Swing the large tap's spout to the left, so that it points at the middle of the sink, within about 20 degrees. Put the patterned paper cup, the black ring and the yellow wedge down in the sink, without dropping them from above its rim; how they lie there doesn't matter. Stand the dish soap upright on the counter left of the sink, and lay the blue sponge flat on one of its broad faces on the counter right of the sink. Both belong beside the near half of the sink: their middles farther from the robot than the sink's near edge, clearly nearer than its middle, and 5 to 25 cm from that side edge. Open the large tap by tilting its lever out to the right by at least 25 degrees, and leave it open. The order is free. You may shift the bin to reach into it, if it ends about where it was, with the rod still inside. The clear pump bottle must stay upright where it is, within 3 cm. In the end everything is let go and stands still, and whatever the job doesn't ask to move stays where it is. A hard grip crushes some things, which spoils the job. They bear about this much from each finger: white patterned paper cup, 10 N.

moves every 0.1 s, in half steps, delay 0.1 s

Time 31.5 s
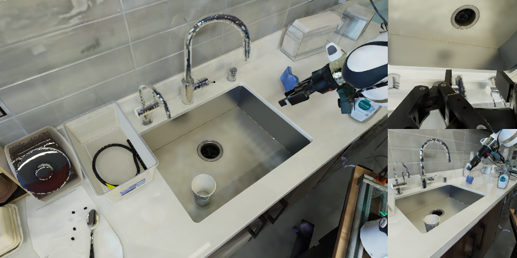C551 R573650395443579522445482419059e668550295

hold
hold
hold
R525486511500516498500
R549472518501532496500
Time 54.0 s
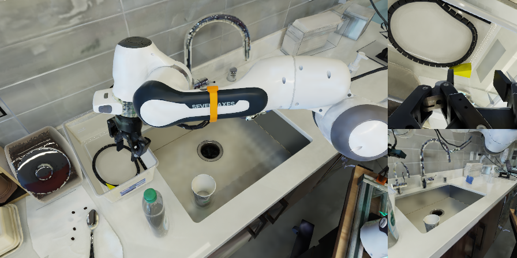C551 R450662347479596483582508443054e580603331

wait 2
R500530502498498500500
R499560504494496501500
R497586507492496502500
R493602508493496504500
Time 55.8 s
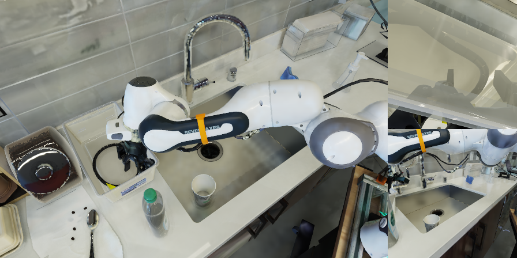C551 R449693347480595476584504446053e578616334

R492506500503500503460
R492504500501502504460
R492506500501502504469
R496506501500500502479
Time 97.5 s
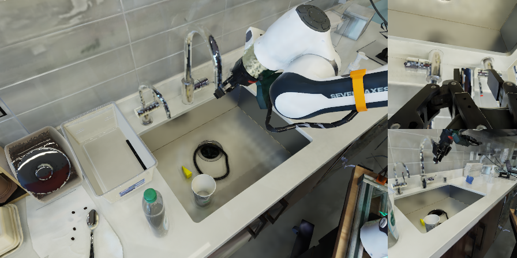C551 R522633385462586533432498427040e637550296

R605474496494498501500
R600508528492498502500
R590530546490498502500
R564544562486498503500
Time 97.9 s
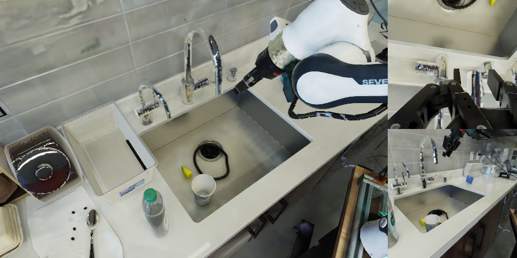C551 R535629386462587531433497426040e643549287

R542550571485496505500
R511552578481494508500
R489554584480492510500
R473550592480490512500
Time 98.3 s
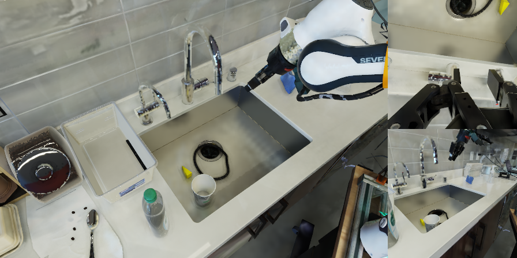C551 R544636395461589525434493425040e643549293

R459548597480490512500
R452548598480490512500
R450548599482490512500
R448550599482490512500
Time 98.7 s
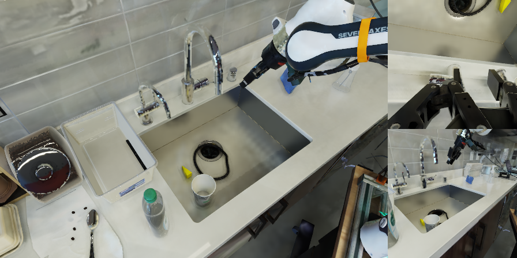C551 R541642406457589516438484423040e639550308

R448552601484490510500
R448552601486490509500
R446554602486490509500
R446556602488492509500
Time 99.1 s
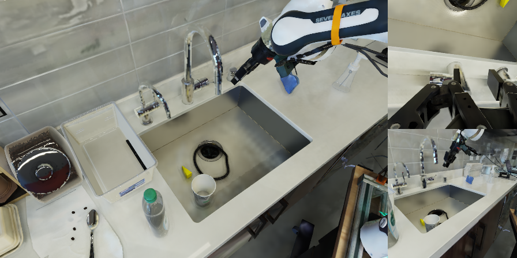C551 R535649417454588508444478421040e634554324

R446558602489492506500
R445564598489492506500
R445568596491490504500
R446570593491490504500
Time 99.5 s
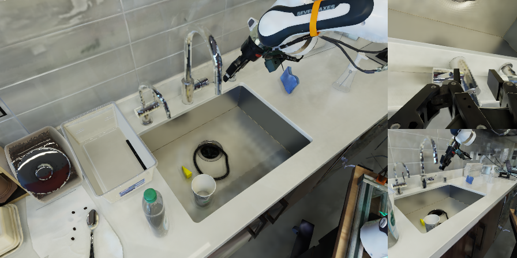C551 R529655428451587501448472419040e629561338

R461556576495494503500
R462558563497496503500
R465556548496496501500
R467552538
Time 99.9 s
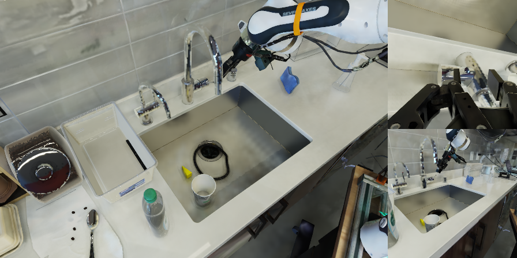C551 R523663436449586497452468418040e626570349

R467550528
R472548522
R476546520
R481542518
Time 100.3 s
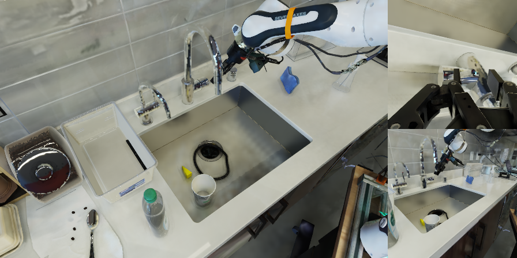C551 R519667438448586494453467418040e623575353

R486538519
R486536521
R486536521
R486536521
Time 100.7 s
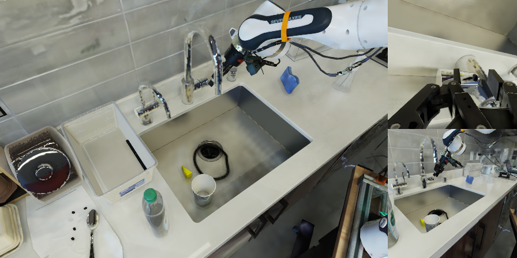C551 R517670437449585493454466418040e622577354

R486536521
R491532522504504499500
R493528524504506499500
R493524524504506499500
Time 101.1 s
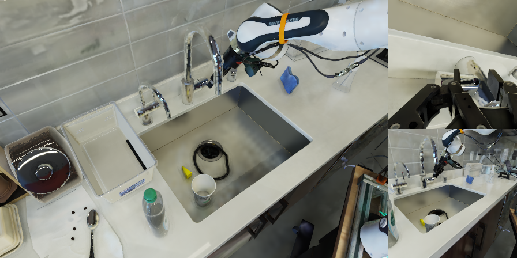C551 R517672437449585492455465418040e621578355

R493522524504504499500
R492520522504504499500
R494522522504504499500e480514504
R496520519504504499500
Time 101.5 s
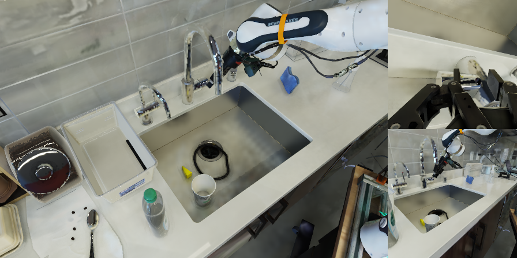C551 R516673438449585493454466418040e621579355

R495516513
R493506506
R497498503
R500494502
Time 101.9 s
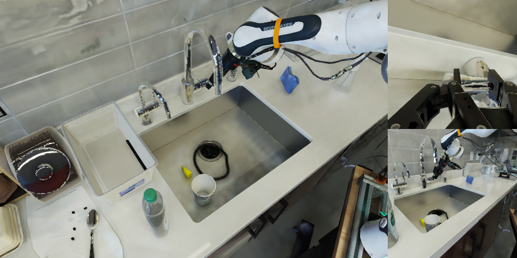C551 R516676440449586495453468418040e619580356

R504494499
R503496497
R503498495
R503498495
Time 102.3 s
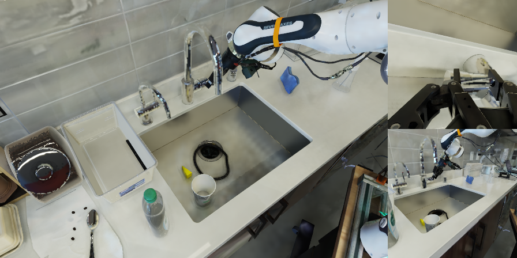C551 R515675441448586495453467418040e618581356

R503498495
R503498495
R503498495
R503498495
R513506512
R520512528
R520512526
R518516535
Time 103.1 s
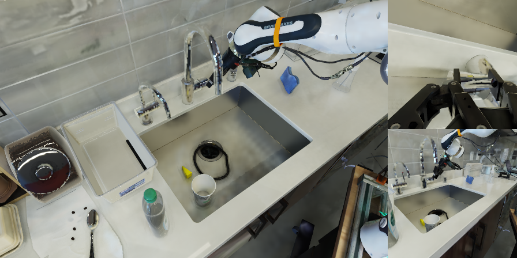C551 R517675442449586496453468418040e619581356

R515520540
R514522544
R510520539
R506520536
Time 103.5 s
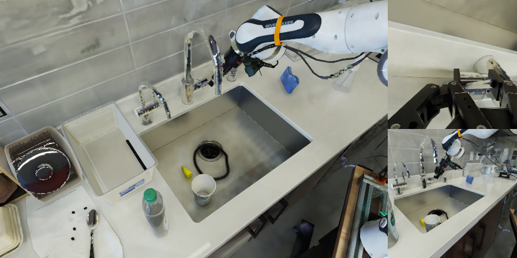C551 R519677446449586496453468418040e619583358

R501520533
R500520531
R498520531
R501522533
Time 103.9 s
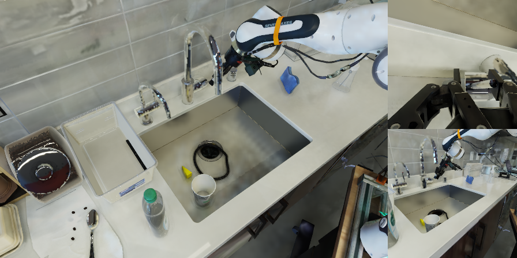C551 R519678448448586495453467418040e619585360

R501522533
R500520529
R501516524
R502514518
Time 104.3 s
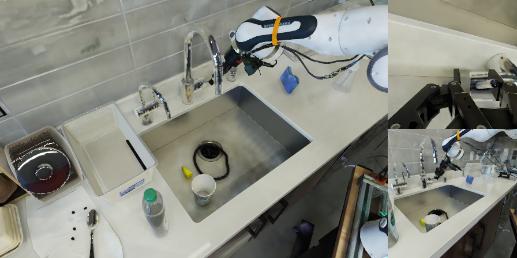C551 R519680451448585495453467418040e618587361

R501512516
R503510514
R503510514
R503510514
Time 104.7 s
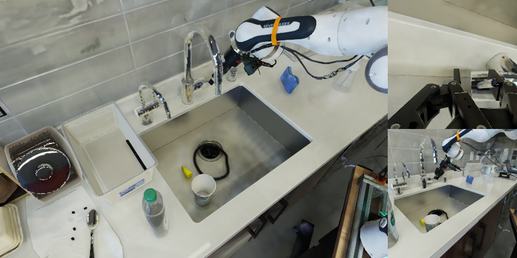C551 R519680451448585495453467418040e618588362

R504508511
R504506507
R503504503
R504502501
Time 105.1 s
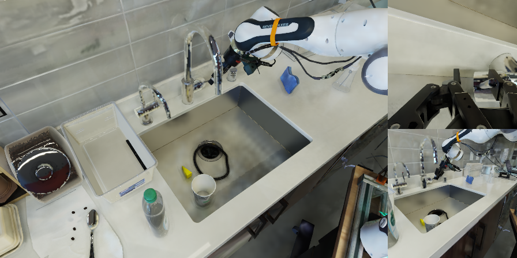C551 R519681453448586495454467418041e618590363

R504500499
R504500499
R504500499
R504500499
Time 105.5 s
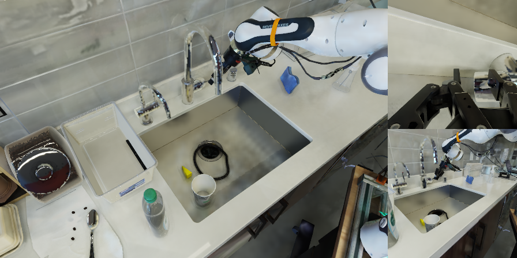C551 R519681453448586495454467418041e618590363

R504500499
R504500499
R504500499
R504500499
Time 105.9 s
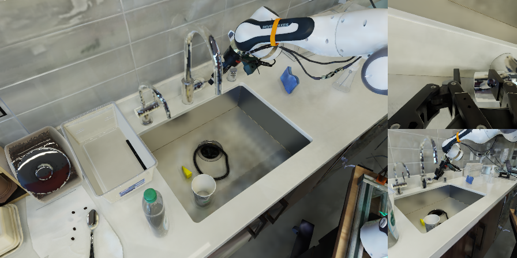C551 R519681453449586495453467418041e618590363

R523460493500502498521
R542422487500502498521
R570414485498504498519
R584416474496506499509
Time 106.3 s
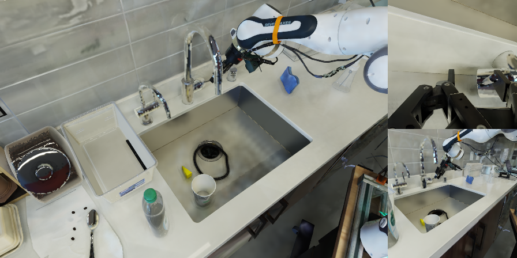C551 R524676455449586496451468419061e620587362

R589434465494506499500
R587454457492508502500
R584466455492508502500
R583472456493506504500
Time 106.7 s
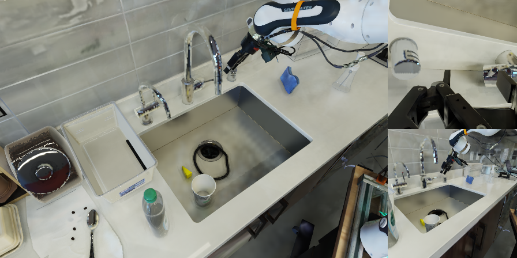C551 R537669457450587498447467422062e627579359

R583472460493506504500
R584472462493506506500
R582472464495506505500
R585472465495506503500
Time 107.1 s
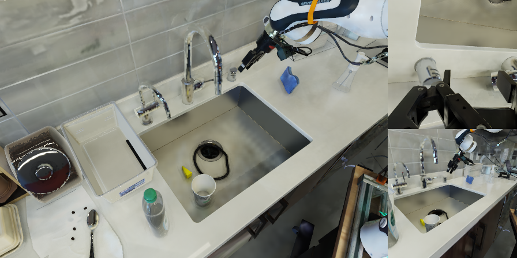C551 R554667456450587498441464428062e633573355

R583474468497508503500
R581474468497510503500
R582474470496516501500
R582476472498520498500
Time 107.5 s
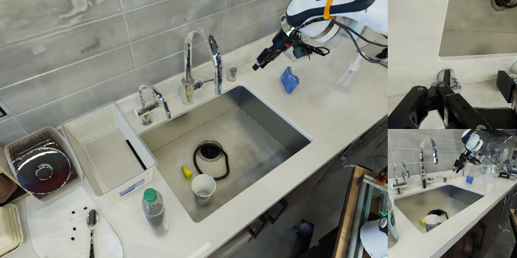C551 R567666456452587499436464433062e638568351

R580476473498524498500
R579476477497532495500
R578478481496538493500
R577482486496544491500
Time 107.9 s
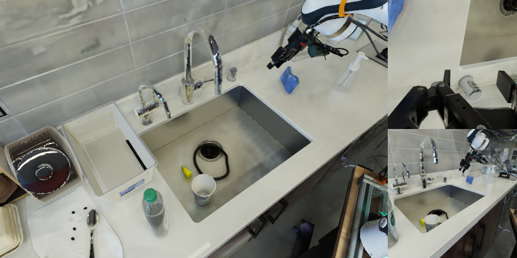C551 R582664456455589502427464442062e641564347

R579486489497548488500
R582490491496550489500
R580492491496550489500
R551490489498536492500
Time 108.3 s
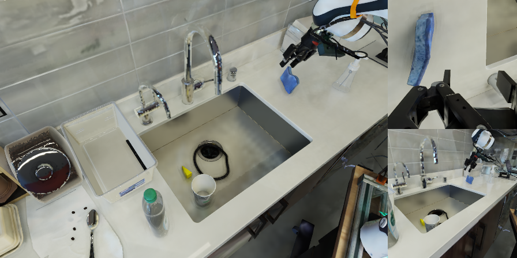C551 R596664457462592509413468463062e643561342

R543492491499530494500
R533492491499524496500
R531494493501520496500
R527494494502518498500
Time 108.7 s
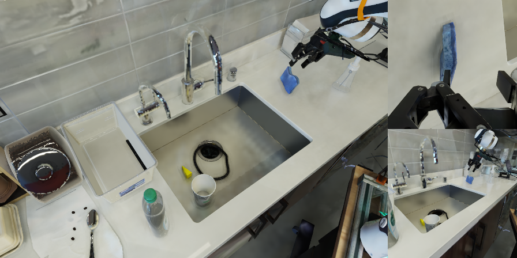C551 R606664458467594511407470478062e644560340

R521492493502514498500
R515492493502512500500
R509490492502510500500
R506490490502508500500
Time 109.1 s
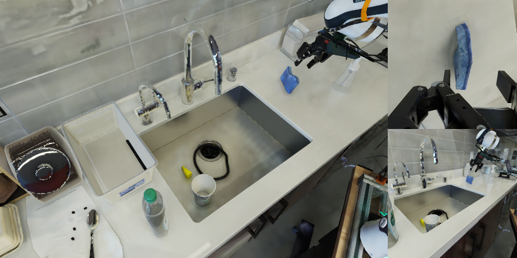C551 R611664459470594512405472485062e645559340

R504490491504508499500
R504490491504506499500
R502490491
R498490490
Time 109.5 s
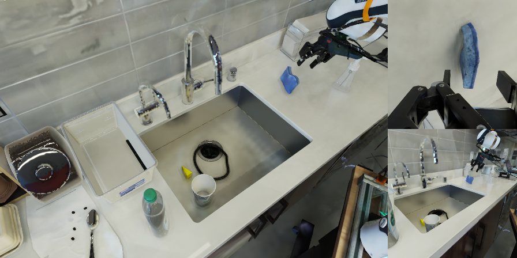C551 R614664459471595513405472489062e645559340

R494490489
R490490490
R487490488
R488490490
R488490490
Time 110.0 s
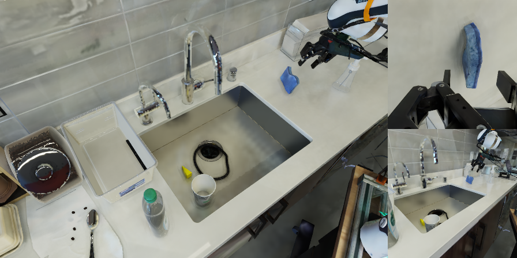C551 R615665459471595513404473489062e645559340

R488490490
R488492490
R490496494
R493498497
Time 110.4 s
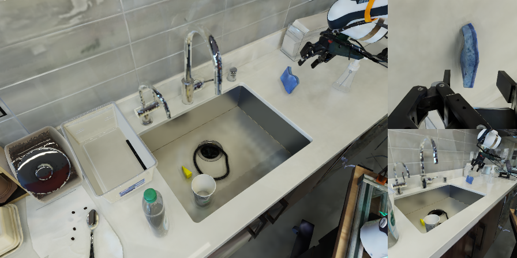C551 R614663458472595515404473489062e645558338

hold
R499502504
R499502504
R501502504
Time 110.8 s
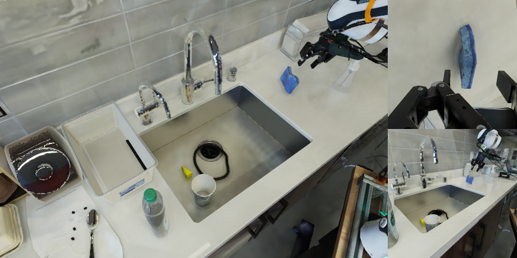C551 R613663457471595515404473489062e645558337

R501502504
R501502504
R501502504
R499502504
R499502504
R489528515490494500500
R479554525478490501500
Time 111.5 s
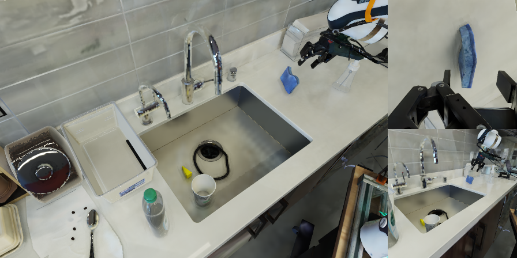C551 R614663457471595515404472489062e645558338

R471576535470486502500
R468590540474486502500
R467598538480488500500
R469590529485490499500
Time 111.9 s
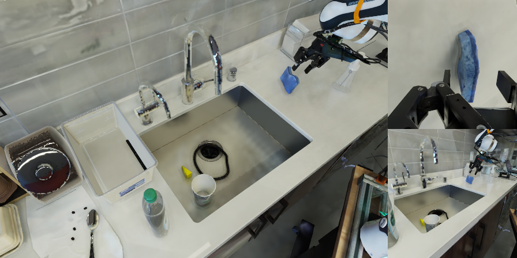C551 R610673459469595504405470489062e643564347

R473570518490492500500
R478548513494492499500
R486526511498494500500
R490514510
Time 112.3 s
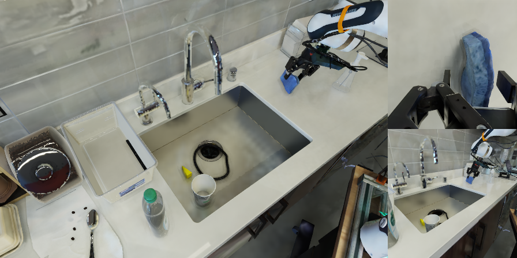C551 R607685461470595498405470489062e642571355

R492506510
R494502511
R494500511502496500460
R496502511502496500460
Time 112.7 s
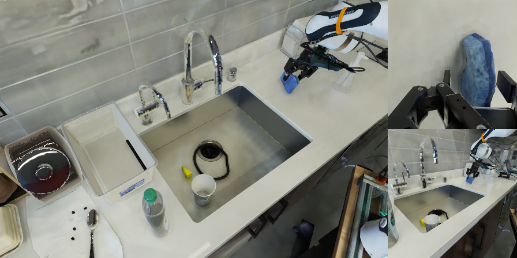C551 R606686461470595498405470489060e641572356

R496502511502496500460
R496502511502496500460
R498502509500496500462
R500502508500496500472
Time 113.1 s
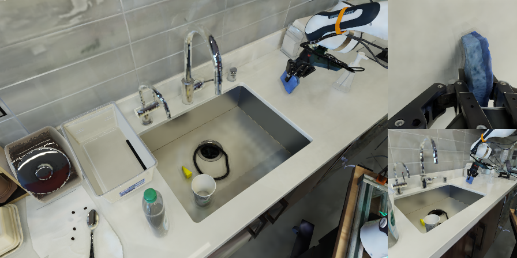C551 R605686461469595498406469488024e641572356

R501500504500498500482
R502500500500498498486
R514466499498500498486
R526432498498500500486
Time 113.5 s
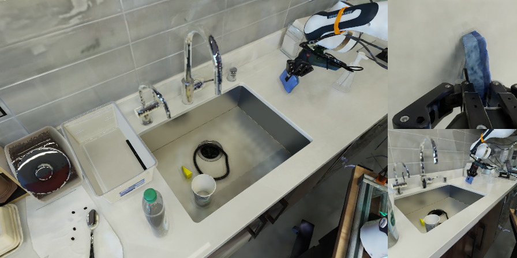C551 R605687463470595498406470487015e641573357

R523434495
R520446488
R510466481
R504484479
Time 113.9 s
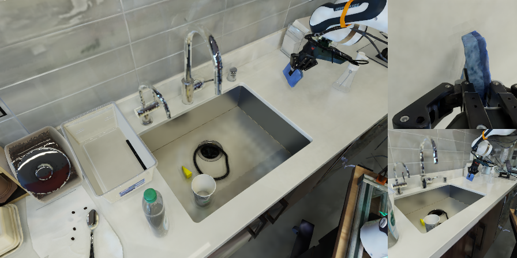C551 R608680465469595499406469487015e642571356

R502490479
R502492479
R503492483
R503492485
